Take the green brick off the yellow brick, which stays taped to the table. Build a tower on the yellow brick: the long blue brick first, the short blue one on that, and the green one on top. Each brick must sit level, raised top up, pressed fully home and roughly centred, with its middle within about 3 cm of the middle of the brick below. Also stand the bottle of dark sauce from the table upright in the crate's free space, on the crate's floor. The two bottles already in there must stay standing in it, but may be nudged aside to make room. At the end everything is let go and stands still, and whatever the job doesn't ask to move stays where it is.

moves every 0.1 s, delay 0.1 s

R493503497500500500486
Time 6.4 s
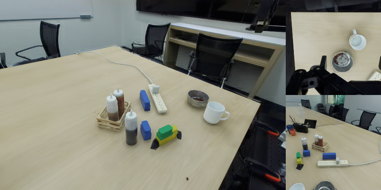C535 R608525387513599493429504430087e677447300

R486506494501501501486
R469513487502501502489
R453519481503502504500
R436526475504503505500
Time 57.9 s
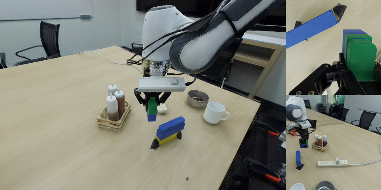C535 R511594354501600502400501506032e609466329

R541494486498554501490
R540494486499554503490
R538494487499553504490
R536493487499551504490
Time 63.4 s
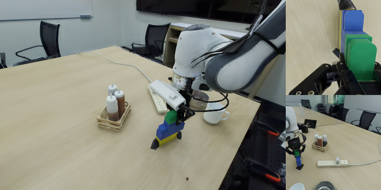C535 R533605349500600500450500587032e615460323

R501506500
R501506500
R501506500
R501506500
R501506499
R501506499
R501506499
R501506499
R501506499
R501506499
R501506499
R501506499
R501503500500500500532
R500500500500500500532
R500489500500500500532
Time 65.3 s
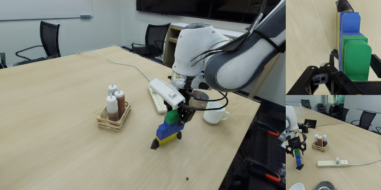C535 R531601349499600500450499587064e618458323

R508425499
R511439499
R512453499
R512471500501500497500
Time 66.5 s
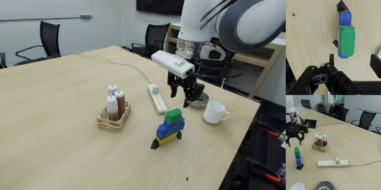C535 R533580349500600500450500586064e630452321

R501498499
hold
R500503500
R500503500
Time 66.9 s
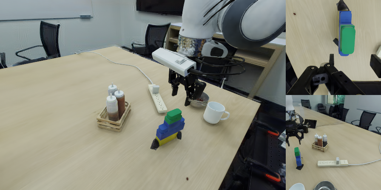C535 R533578349501600500450500587064e631451320

R500503500
R500503500
R500503500
R500503500
R500503500
R499502500
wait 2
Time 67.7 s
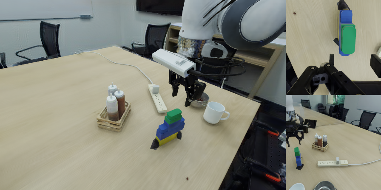C535 R534579349501600500450500587064e631451320

hold
hold
hold
hold
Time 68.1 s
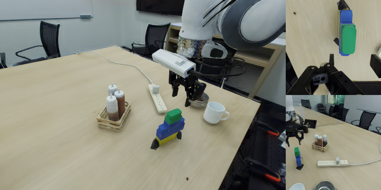C535 R534579349501600500450500587064e630451320

hold
hold
hold
hold
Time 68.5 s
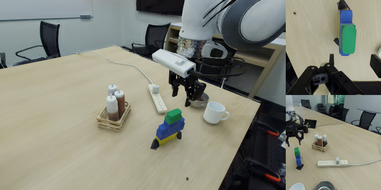C535 R534579349501600500450500587064e630451320

hold
hold
hold
hold
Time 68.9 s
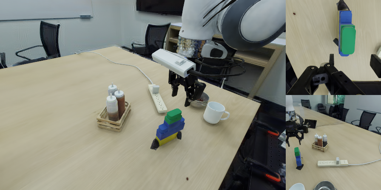C535 R533579349501600500450500587064e630451320

done
